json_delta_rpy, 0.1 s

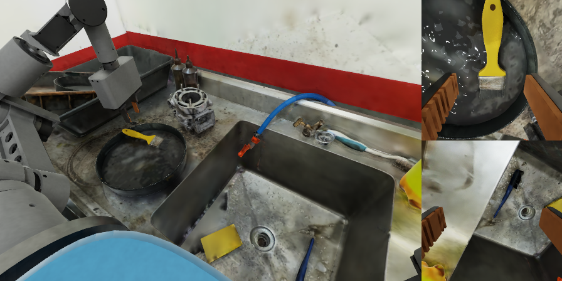R 311 -178 433, 0 0 -100, -44 90 0, 68. L 345 541 428, 1 -1 -100, 94 33 0, 45. Base. Head 35 46. Camera 94 36 788, 56 45 -70, 58 -81 -6

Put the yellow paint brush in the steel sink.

{"left": {"position": {"x": 0.1, "y": 0.1, "z": -0.3}, "rotation": {"roll": 0.0, "pitch": 0.0, "yaw": 0.2}, "grip": 0.65}}
